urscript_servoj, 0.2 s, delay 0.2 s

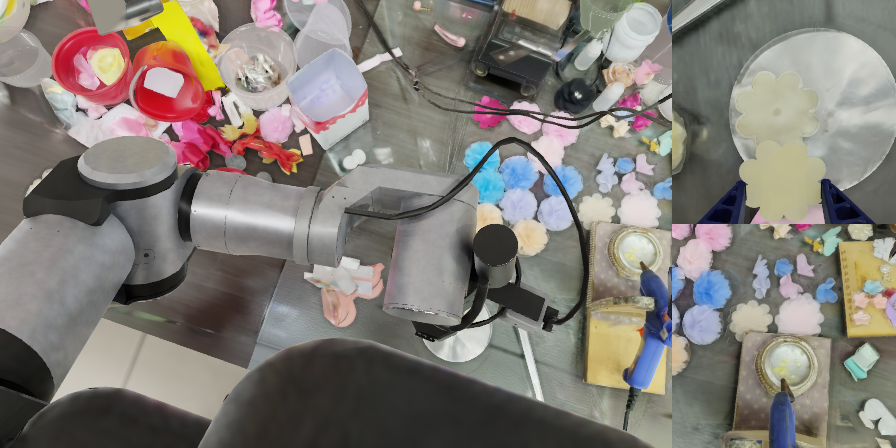R joints 3 -61 -19 -140 -62 84 -72, 343 -321 233, 56 14 -82, 27 -96 2, 103. L joints -55 16 -63 -96 48 83 101, 257 -90 53, -1 -27 -96, -100 6 0, 36. Camera 141 21 869, 20 7 -98, 32 -95 0
servoj([0.0541, -1.0650, -0.3283, -2.4412, -1.0786, 1.4620, -1.2493]) # right
rq_move(0) # right
servoj([-0.9544, 0.2778, -1.0943, -1.6773, 0.8406, 1.4501, 1.7649]) # left
rq_move(167) # left

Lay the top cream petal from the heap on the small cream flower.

servoj([-0.9824, 0.1987, -1.1149, -1.5631, 0.8245, 1.4419, 1.7679]) # left
rq_move(192) # left
